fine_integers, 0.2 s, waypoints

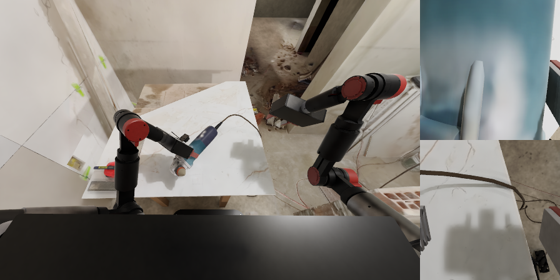R 521 -280 202, 49 13 -86, -23 -94 -27, 60. L 415 79 108, 15 -49 -86, -64 -71 29, 64. Base. Head 0 56. Camera 110 -2 643, 57 0 -82, 1 -100 1
52081,-28028,20233,-28161,4297,-7039,5958,41546,7916,10845,25275,-8677,4397,6388,0,0,0,1,9766

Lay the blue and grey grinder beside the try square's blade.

52101,-28038,20244,-28156,4305,-7041,5994,41323,9281,11874,25160,-7329,4211,2358,-9,12,2,0,9752
